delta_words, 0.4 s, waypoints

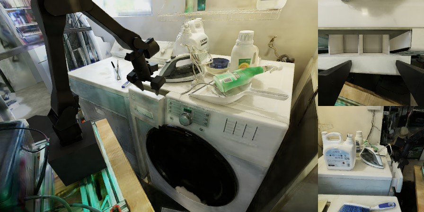R -69 342 646, 16 96 22, 80 0 -60, 86. Camera 358, -4 55 83, 100 7 0

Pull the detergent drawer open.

R left 20 down 9 near 27 tipnear 1 tipleft 1 open 1
